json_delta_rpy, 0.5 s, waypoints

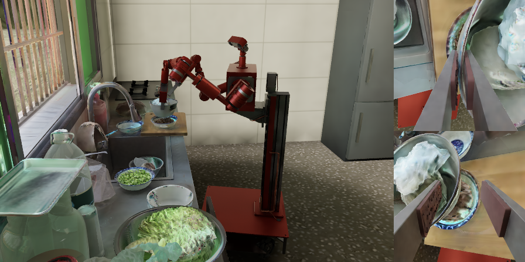R 523 -108 227, 55 42 -72, 25 -91 -35, 40. L 527 85 188, 18 -32 -93, 16 -92 35, 5. Base. Head 31 46. Camera 10 2092 784, 14 -93 -34, -99 -15 0

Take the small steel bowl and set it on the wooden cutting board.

{"right": {"position": {"x": 31.3, "y": 25.0, "z": -34.8}, "rotation": {"roll": -0.3, "pitch": -0.4, "yaw": -0.4}, "grip": 0.42}, "left": {"position": {"x": 0.2, "y": 0.0, "z": 0.1}, "grip": 0.00}, "head": {"pan": 0.0, "tilt": -0.2}}
